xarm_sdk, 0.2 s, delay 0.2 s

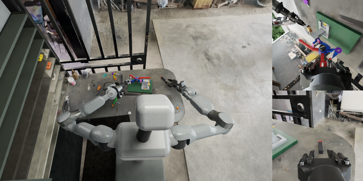R 623 -285 39, 74 46 -50, 53 -85 0, 43. L 556 72 168, 70 -56 -44, 8 68 -73, 26. Camera -184 39 1283, 49 -1 -87, -2 -100 0
right.set_servo_cartesian([623.0, -284.8, 38.6, -179.7, -60.0, 31.4])
right.set_gripper_position(411)
left.set_servo_cartesian([556.5, 71.7, 168.0, -121.3, 31.6, -145.9])
left.set_gripper_position(246)

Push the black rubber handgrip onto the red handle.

right.set_servo_cartesian([636.7, -276.8, 28.9, -180.4, -60.3, 32.0])
right.set_gripper_position(320)
left.set_servo_cartesian([556.5, 71.9, 168.0, -121.3, 31.6, -145.9])
left.set_gripper_position(255)
